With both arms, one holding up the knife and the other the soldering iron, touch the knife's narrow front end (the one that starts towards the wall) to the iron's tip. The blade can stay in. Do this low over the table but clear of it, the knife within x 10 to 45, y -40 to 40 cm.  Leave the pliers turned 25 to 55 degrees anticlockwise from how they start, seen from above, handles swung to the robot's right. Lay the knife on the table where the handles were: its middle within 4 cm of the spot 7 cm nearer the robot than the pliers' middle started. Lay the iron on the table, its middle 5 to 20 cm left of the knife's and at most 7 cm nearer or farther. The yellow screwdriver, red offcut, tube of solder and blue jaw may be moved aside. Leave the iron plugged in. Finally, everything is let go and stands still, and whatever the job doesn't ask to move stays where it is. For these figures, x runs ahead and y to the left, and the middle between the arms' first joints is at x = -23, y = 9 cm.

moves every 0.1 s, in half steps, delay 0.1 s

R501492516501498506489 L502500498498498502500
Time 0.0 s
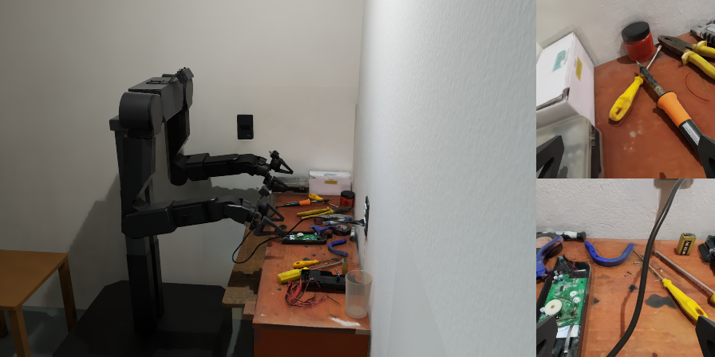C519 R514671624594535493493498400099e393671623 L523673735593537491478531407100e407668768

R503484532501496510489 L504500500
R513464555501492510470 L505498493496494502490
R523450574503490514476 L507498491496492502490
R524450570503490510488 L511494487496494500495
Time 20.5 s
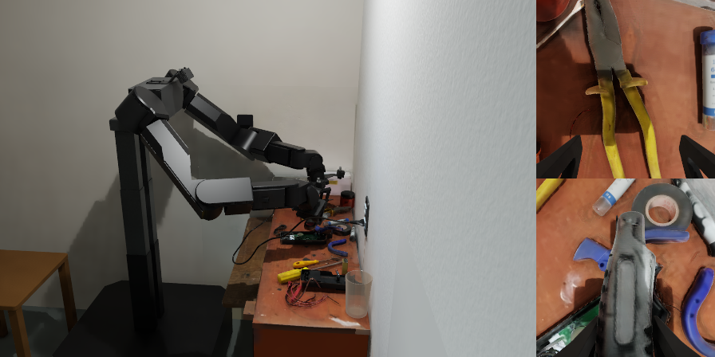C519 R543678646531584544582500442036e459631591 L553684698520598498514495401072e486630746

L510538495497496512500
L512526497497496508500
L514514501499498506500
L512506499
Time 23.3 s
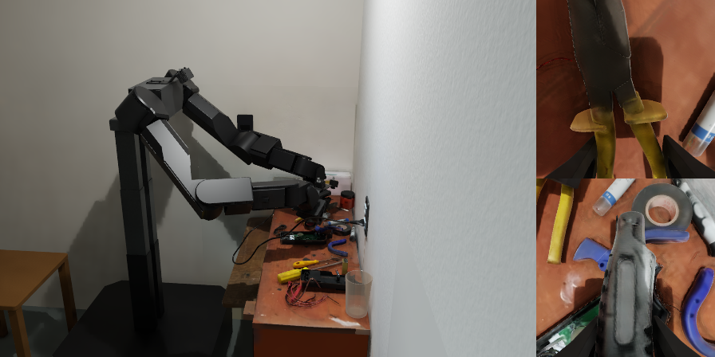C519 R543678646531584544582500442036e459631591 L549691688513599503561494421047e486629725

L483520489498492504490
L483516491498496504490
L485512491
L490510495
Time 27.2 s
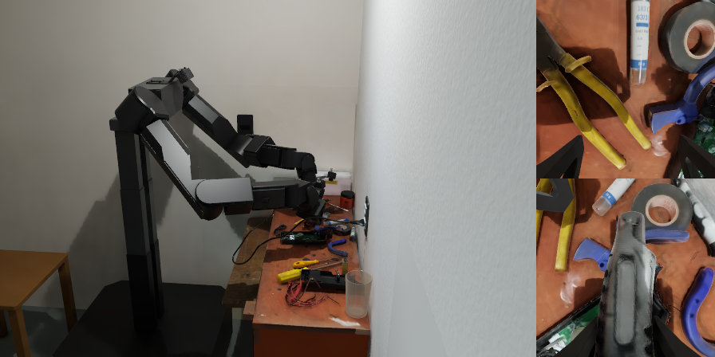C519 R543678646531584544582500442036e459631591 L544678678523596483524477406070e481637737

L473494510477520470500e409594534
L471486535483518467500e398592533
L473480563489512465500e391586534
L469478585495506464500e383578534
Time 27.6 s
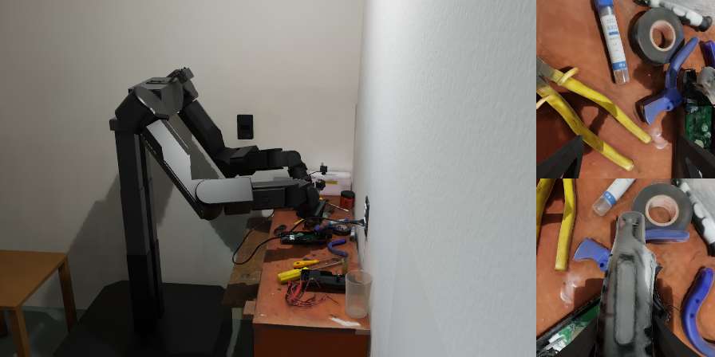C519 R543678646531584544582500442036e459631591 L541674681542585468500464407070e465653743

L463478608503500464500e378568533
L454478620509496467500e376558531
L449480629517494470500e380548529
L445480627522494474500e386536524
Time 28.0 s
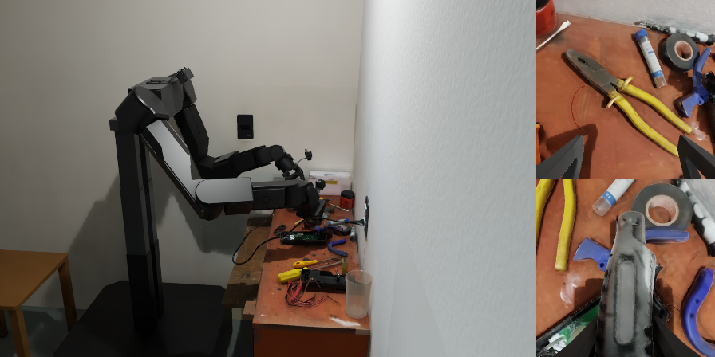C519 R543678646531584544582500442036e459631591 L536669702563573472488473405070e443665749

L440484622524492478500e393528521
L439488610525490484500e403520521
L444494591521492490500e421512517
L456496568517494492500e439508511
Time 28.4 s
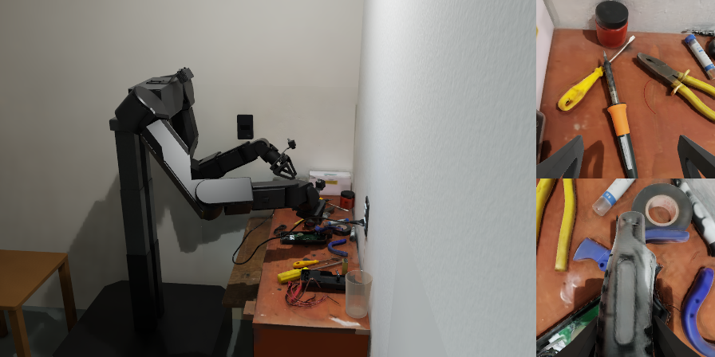C519 R543678646531584544582500442036e459631591 L526664724575565486489492401070e426670753

L470502545512494497500e458504506
L482508520e476502502
L489510511
L491512509
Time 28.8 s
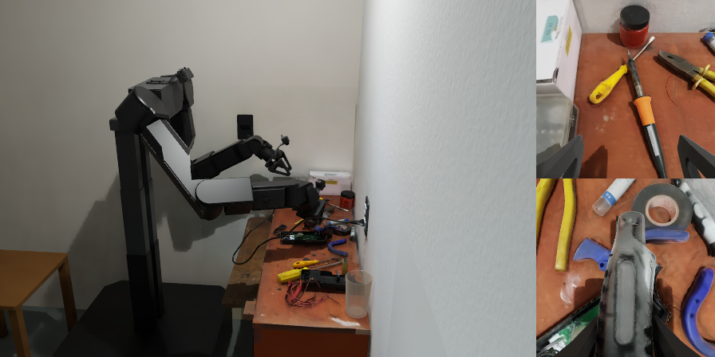C519 R543678646531584544582500442036e459631591 L522662730577563492491499400070e420671754

L491514509
L491514509
L491514509
L493512507
L494506505
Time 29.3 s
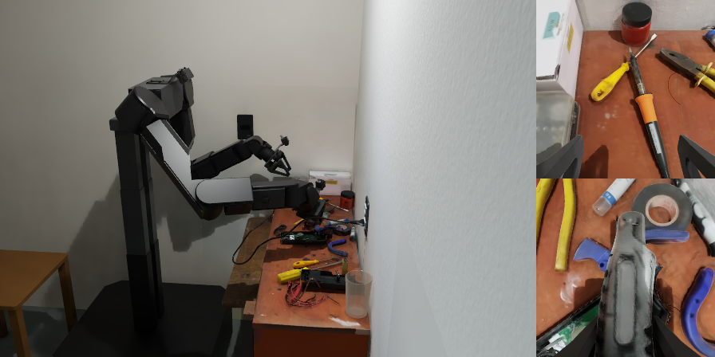C519 R543678646531584544582500442036e459631591 L522663731577564493491499400070e419671754

L498504502
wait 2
R496500518500502500490
R491502539500506500490
R482504566502504500490
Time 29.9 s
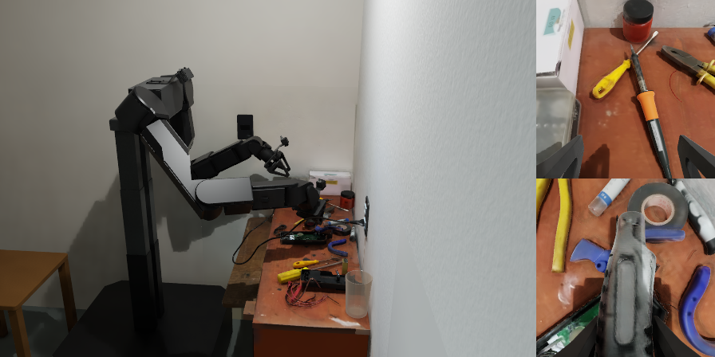C519 R543678646532585542580500440036e459632592 L521664731577564493491499400070e418671754

R478506588502504500490
R478502592502504500490
R478498590504504500490
R479500584502506498490
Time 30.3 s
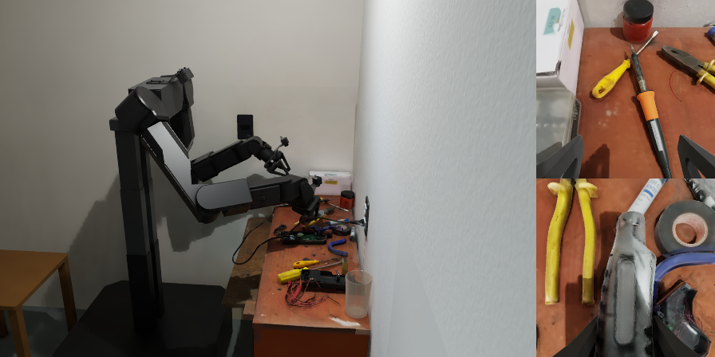C519 R540679659534585540576500435036e458638598 L521664731577564493491499400070e418671754

R477504584502504498490
R480502564
R480502564502502500490
R482506564498508500490
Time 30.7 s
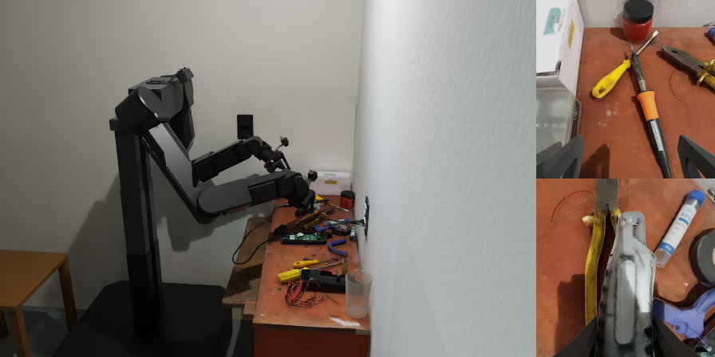C519 R538679671538584539572500431036e457643605 L521664731577564493491499400070e418671754

R471510587502504502490
R475506577
R478504568502500500490
R483506562498508500490
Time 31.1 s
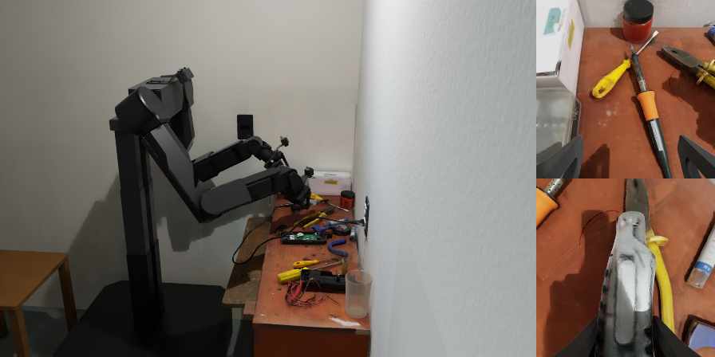C519 R535680683540584537568500427036e457647614 L521664731577564493491499400070e418671754

R473510581500506502490
R473504577e493522557
R481524560502498502490e492518547
R497548538
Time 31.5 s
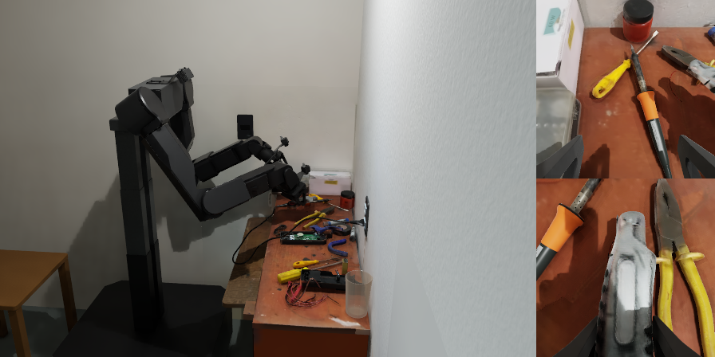C519 R532681695541584536566500424036e457651622 L521664731577564493491499400070e418671754

R500566518
R495572507496502504490
R492558501
R492546503
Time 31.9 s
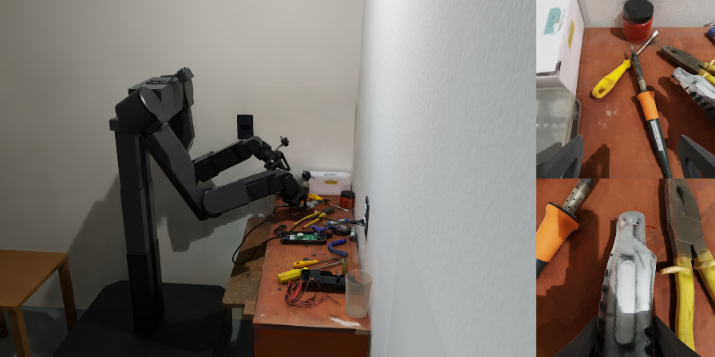C519 R534690697543583535563500423036e456652626 L521664731577564493491499400070e418671754

R493528507
R493514509
R493506511
R493506513
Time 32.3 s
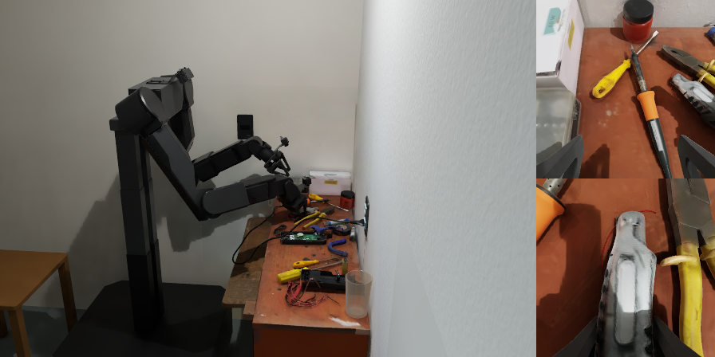C519 R534694696542584534563500422036e456653626 L521664731577564493491499400070e418671754

R493506513498496502514
R493506511498496502514
R497504506500498502513
R498504500
R500506496
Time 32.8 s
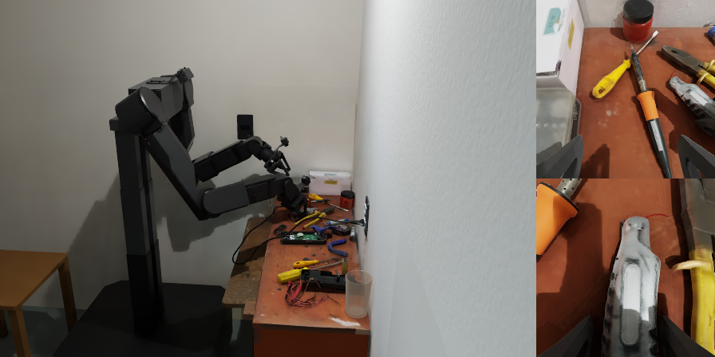C519 R533694698542584535564500423048e456653627 L521664731577564493491499400070e418671754

R500504498
hold
R500482498
R502466498
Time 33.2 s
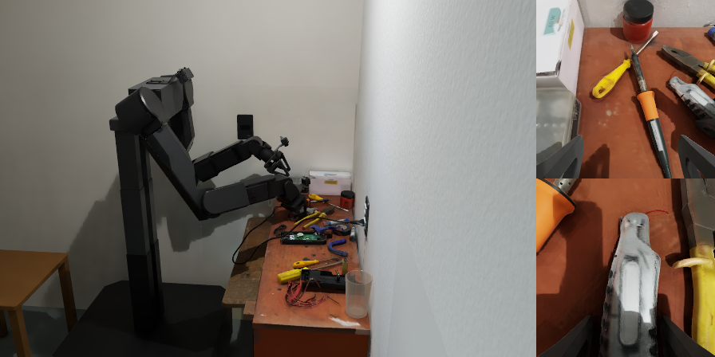C519 R532695698540585534564500423048e456653627 L521664731577564493491499400070e418671754

R501432490502504496500
R500404480503506494500
R493408462507510489500
R483432443509518489500
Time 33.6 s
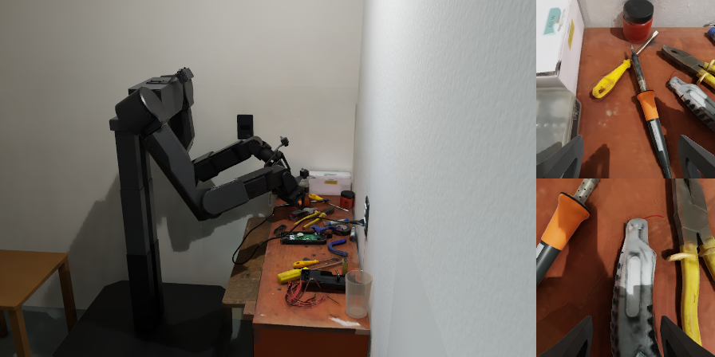C519 R530684697541585533562500422048e455653625 L521664731577564493491499400070e418671754

R472456436507518491500
R465474445503516494500
R474472454503514494500
R481468464505510493500
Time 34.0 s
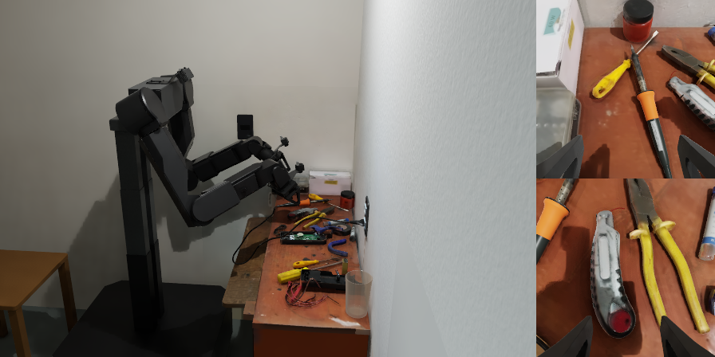C519 R526676686548582530553500415048e448656618 L521664731577564493491499400070e418671754

R485476465503508494500
R487484467502508496500
R490492475500506498500
R492492479502506498500e494496478
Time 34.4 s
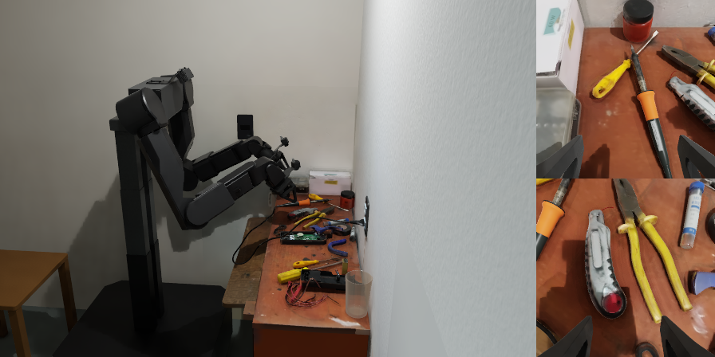C519 R523672682552580529549500413048e445657615 L521664731577564493491499400070e418671754

R492492479502506498500e494496476
R490494479498502498500
R491490485500504498500
R489490487
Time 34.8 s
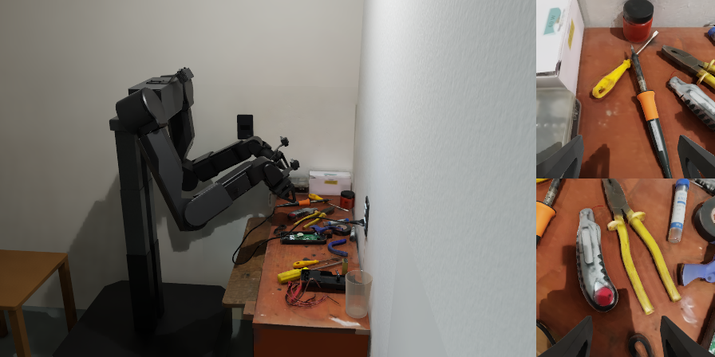C519 R522670679554580528545500411048e444657613 L521664731577564493491499400070e418671754

R488494483500504498500
R493500485
R495502490e497496486
R497500490e499496486
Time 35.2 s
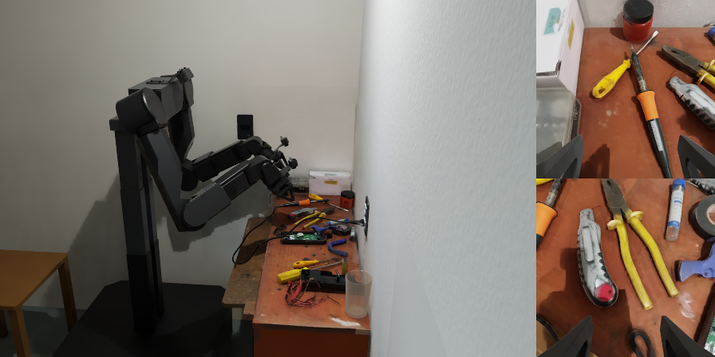C519 R521669678555579527543501410048e443657612 L521664731577564493491499400070e418671754

R497498492
R499494494
R502494496
R502498496
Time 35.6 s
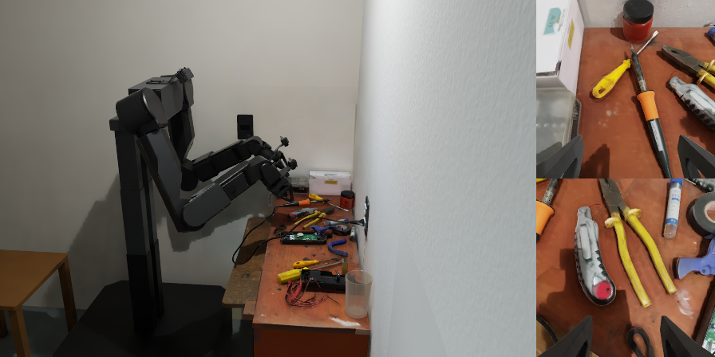C519 R521670677555579527544500410048e443657611 L521664731577564493491499400070e418671754

hold
hold
hold
hold
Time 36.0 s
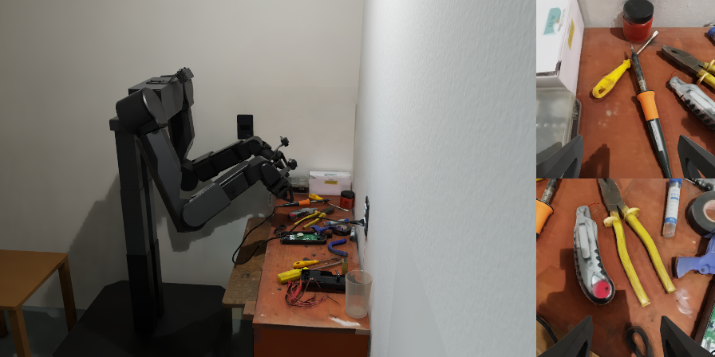C519 R521670677555579526544500410048e443656611 L521664731577564493491499400070e418671754

hold
hold
hold
hold
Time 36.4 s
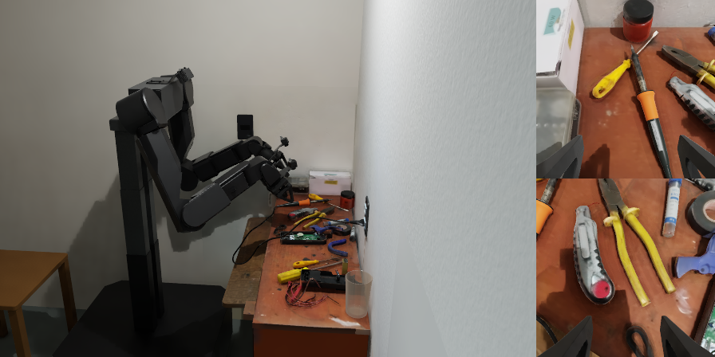C519 R521670677555579526543500410048e443656611 L521664731577564493491499400070e418671754

hold
hold
hold
hold
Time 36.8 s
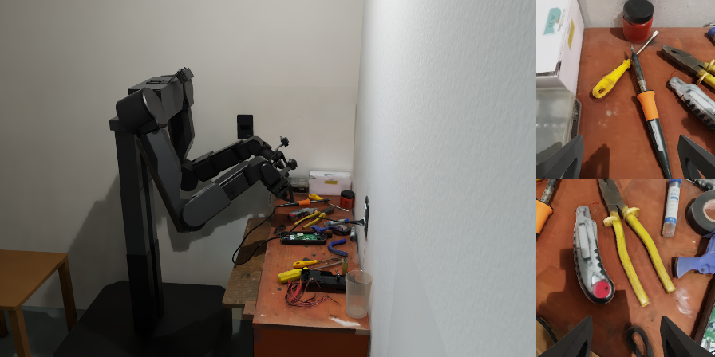C519 R521670677555579526543500410048e443656611 L521664731577564493491499400070e418671754

hold
hold
hold
hold
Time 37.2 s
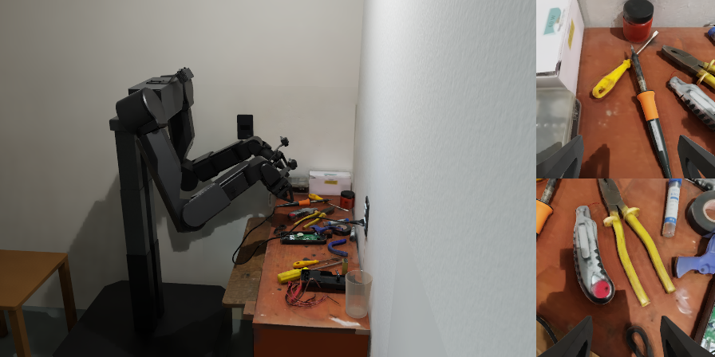C519 R521670677555579526543500410048e443656611 L521664731577564493491499400070e418671754

done
